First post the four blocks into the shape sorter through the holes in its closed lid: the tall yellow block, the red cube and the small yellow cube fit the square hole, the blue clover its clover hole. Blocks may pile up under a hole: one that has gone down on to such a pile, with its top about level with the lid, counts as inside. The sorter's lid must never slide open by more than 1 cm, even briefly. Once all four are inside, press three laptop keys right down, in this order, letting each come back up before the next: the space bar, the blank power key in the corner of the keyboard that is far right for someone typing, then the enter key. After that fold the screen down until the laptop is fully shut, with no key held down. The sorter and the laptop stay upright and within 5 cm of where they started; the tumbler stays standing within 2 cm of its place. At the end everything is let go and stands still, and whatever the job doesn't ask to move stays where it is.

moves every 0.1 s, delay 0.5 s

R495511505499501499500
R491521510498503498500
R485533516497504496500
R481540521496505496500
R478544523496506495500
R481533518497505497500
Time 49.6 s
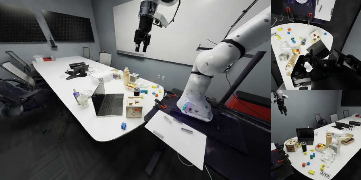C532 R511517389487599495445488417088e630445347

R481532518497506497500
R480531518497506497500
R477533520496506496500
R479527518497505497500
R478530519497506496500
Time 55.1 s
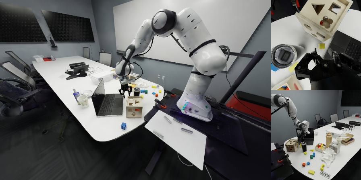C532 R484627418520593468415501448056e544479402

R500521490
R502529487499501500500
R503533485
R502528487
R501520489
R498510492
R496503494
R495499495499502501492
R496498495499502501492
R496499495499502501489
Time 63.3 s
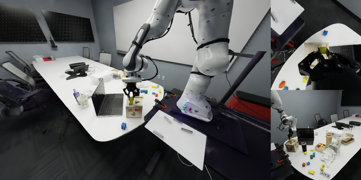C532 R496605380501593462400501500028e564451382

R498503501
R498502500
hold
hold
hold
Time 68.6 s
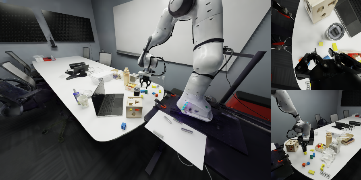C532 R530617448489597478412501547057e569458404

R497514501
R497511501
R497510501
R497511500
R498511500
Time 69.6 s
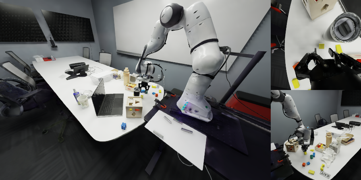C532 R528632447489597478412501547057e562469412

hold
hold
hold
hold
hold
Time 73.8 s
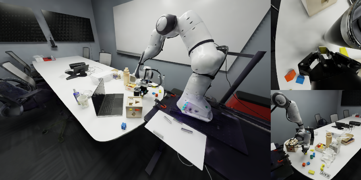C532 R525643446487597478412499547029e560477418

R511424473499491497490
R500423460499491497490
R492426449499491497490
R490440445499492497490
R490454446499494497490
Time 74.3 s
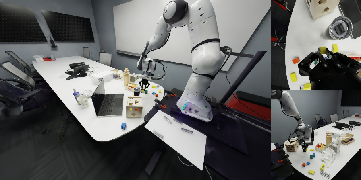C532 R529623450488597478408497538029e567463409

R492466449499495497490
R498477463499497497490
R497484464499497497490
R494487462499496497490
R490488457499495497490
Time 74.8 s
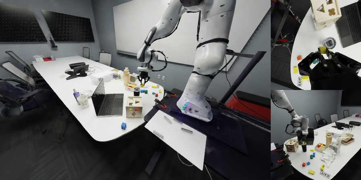C532 R524601438491597476403498526029e576449393

R493489465499497497490
R492492464500497497490
R491494463500497497490
R488497458500496498490
R491497467500498498490
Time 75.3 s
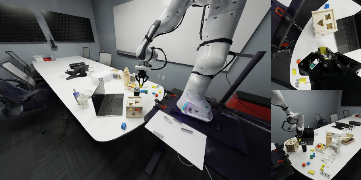C532 R518595425493597475402498519029e580445385

R489499467501498498490
R487502467501498499490
R483505462501498499490
R487505470
R486508469501499499490
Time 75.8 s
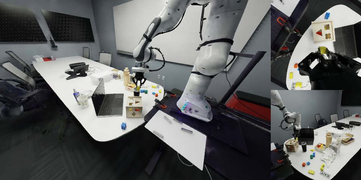C532 R511594411496596474401499512029e579445381

R485510469501498499490
R481511464501497499490
R484509472
R483512475
R484514480500500499490
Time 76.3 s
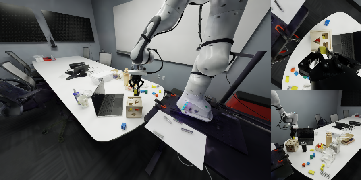C532 R505595398498596473400500506029e576445379

R485516482
R486516484500500499490
R487514486
R489510491
R492509495
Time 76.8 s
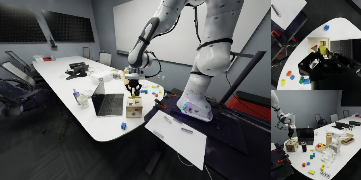C532 R500599386500596474400500501029e572447377

R494509498
R495509500
R496510500
R496510500
R496510500
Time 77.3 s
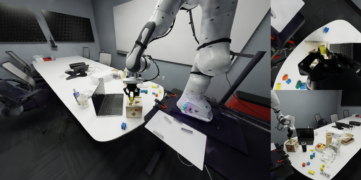C532 R497604381501596473400500498029e566449378

R496507500
R495504500
R495502500
R496500500
R496500500
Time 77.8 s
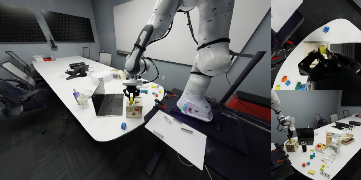C532 R497607381501596473400500499029e563451379

R497500500
R497500500
R498500500
hold
hold
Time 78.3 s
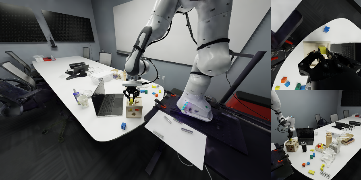C532 R496608381501596473400501499029e562452380

hold
hold
hold
hold
hold
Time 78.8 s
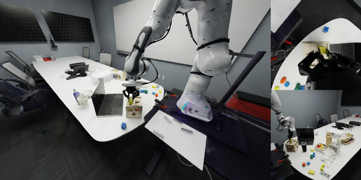C532 R495608380500596473400500500029e562452380

hold
hold
hold
R500503501
R500506501
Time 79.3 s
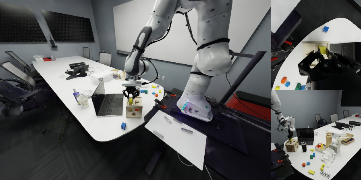C532 R496608380500596474400501501029e562452380

R500509502
R500510502
R500511501
R499508501
R499505501
R499502500
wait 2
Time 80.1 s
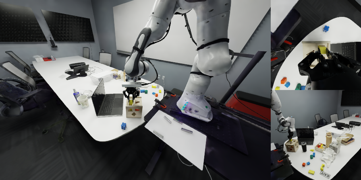C532 R496610381501597474400501501029e560453380

hold
R499502500
R500504500
R500505500
R500506500
R499504500500499501514
R499503500500499501509
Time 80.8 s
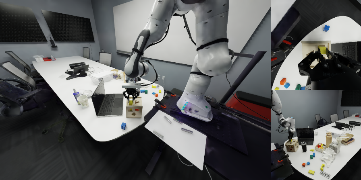C532 R496612381501597474400501501029e559454381

R500490500501500501509
R501477501
R512472510502501500500
R524470519503501499500
R538472526503501498500
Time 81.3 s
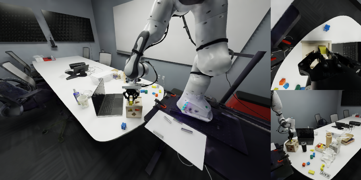C532 R496613381501597474400501500032e558455381

R547477529503500497500
R551481530503500497500
R552485531502499497500
R542487522
R541489522501499498500
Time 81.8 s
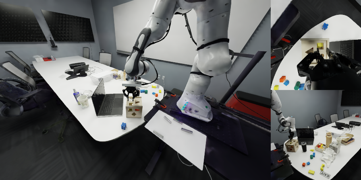C532 R496609385498597477400498501038e562452380

R541489522502499498500
R545489526502499498500
R538490521
R538490522502498499519
R539490524502498499519
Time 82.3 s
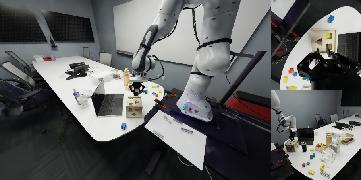C532 R508605397498598481400499504038e570448380

R543491527503499499515
R536491521502499499506
R537492522503499500500
R537494523503499500500
R541495527503499500500
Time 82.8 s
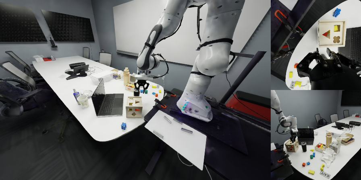C532 R519604407499599483400500504046e576446381

R535495521503499500500
R535497523503499500500
R536498524503499500500
R539500527504499500500
R533500521503498500500
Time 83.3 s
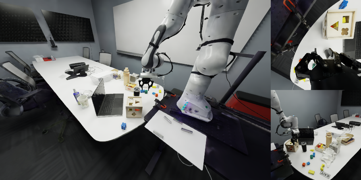C532 R530603417500599486400501505056e580444383

R533503521503498500500
R534507522503499499500
R537511526503499499500
R532510520503499499500
R532515520503499499500
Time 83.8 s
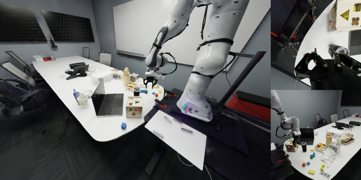C532 R542604428500599489400500506056e583444385

R530520521503499499500
R532524524
R526521519
R523524520501499499500
R521527521502500500500
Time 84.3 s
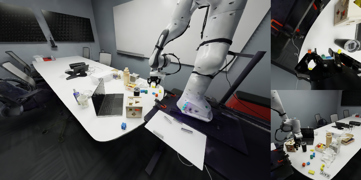C532 R552606437499600493400500507056e584445389

R522532523
R518527518502500500500
R516529517
R512528515
R510526514
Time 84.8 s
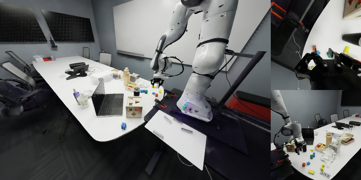C532 R563613445500600496400501507056e582449397

R509524512501499501500
R508521511
R504515507
R501513504
R498511502
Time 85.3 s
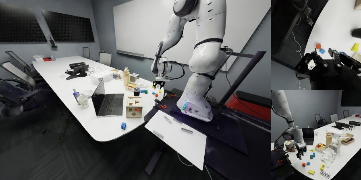C532 R571622452501600499400501507056e581456409

R497511500
R497512500
R498512500
R498512500
R498509500
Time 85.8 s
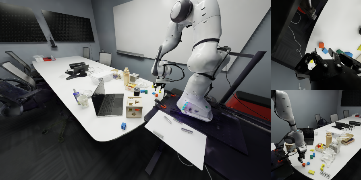C532 R574628455501600499400501507056e581462417

R498505500
R498503500
R498501500
R498500500
R498500500
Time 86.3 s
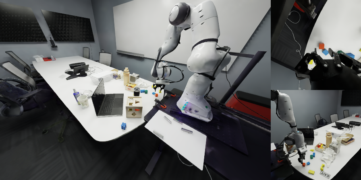C532 R574632455501600499400501507056e581465420

hold
hold
hold
hold
hold
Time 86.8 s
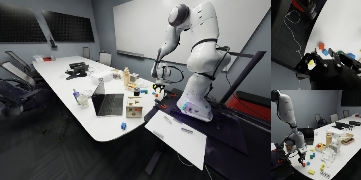C532 R574633455501600499400501507056e581466421

hold
R500510500
R499520500
R499527500
R500532501
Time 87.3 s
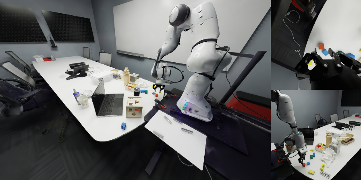C532 R573633455500600499400500507056e582466422

R501528501
R500523502
R500514502
R499507502
R499503502500499500492
R499501502500499500492
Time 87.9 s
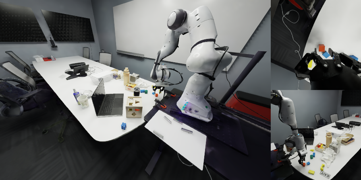C532 R573639455500600499400500507056e582471425

R499500501500499500489
R500500500500499500495
R500500500500499500492
R500501499
R501501499500500500460
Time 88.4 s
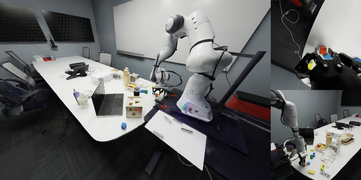C532 R573644455500600499400500507051e581476429

R501501500500500500462
R501500500500500500465
R501500500500501500472
R501500500500501500472
R501500500500501500472
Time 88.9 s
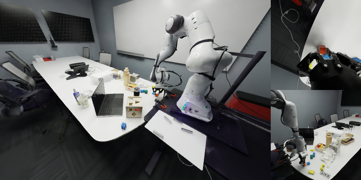C532 R573644455500600500400500506037e581476429

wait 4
R500487499500496500490
R500475499500492500490
R494454493500484500490
R490436486500478499490
R481424473499473499490
R483437473498480499490
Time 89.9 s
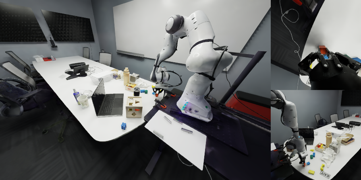C532 R573644455500600499400500506028e582475429

R478436466498479499490
R477437461498476499490
R473433456498473499490
R466434451498472500490
R462437447498472500490
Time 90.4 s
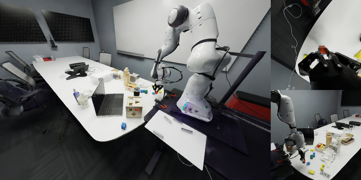C532 R569632455500600502401500486028e581466420

R463448447498475501490
R468458450498478501490
R473467455498481500490
R474475458498482500490
R472479459498482499490
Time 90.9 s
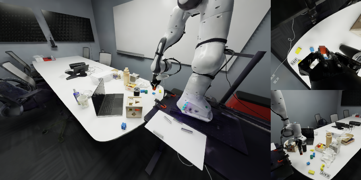C532 R557613444501600502410502456028e581450398

R469482458498482499490
R468485458498481499490
R468488459498481499490
R468489459498481499490
R477491470498486499490
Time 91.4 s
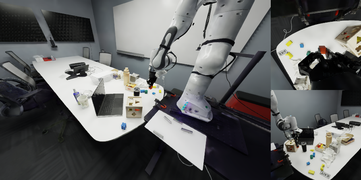C532 R544601430500600502426501433028e588442383

R476492471498486499490
R474493471498485499490
R468495466498483498490
R473496471498486498490
R472499470498486498490
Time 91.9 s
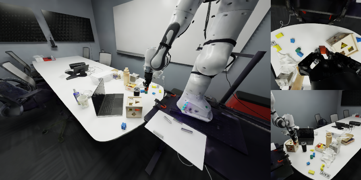C532 R531598416499600501442501418028e588441378

R470501469498485498490
R467502466498483498490
R472502471498486497490
R471502470498485497490
R470503470498484497490
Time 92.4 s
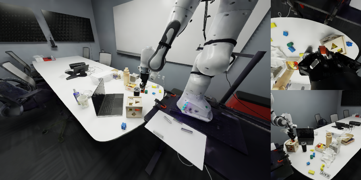C532 R521597406498600502457501410028e586442375

R466503466499482497490
R473503472499486497490
R474507474499486497490
R477510477499487497490
R479511479499488497490
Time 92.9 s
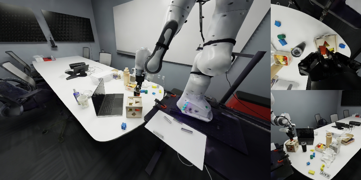C532 R511598396498600501473501404028e580443375

R480511481500489497490
R483509484500490498490
R487506488500492498490
R491506492500495498490
R494507496500496498490
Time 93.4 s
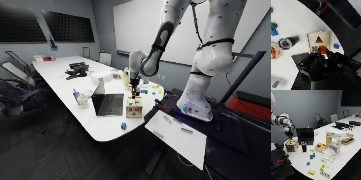C532 R501600386498600501489500401028e573445374

R496508497500497499490
R497509498
R496509498
R496509499
R495507500
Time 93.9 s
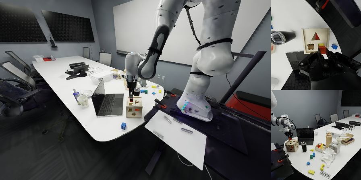C532 R497604381499600500497500400028e567448375

R495504500
R495501500
R495499500
R496498500
R496498500
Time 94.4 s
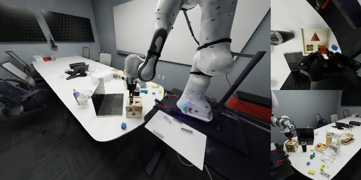C532 R497607381500600500498500400028e564450376

R497499500
R498499500
hold
hold
hold
